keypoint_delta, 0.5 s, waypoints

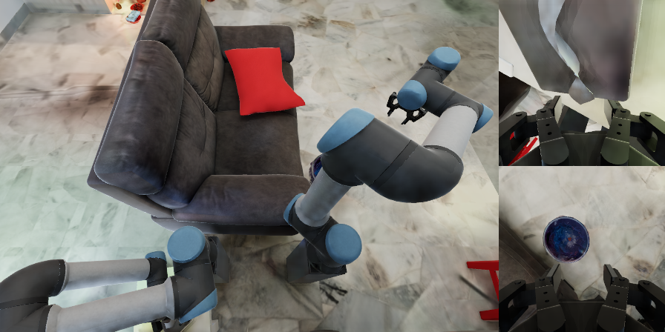R 588 742 634, 9 99 9, 71 0 -71, 50. L -264 1250 -32, 56 83 4, -52 31 80, 50. Camera 1612, 0 87 48, 100 0 0

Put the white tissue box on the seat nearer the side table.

R500500500497500504504500498 L485500481505501482482505469
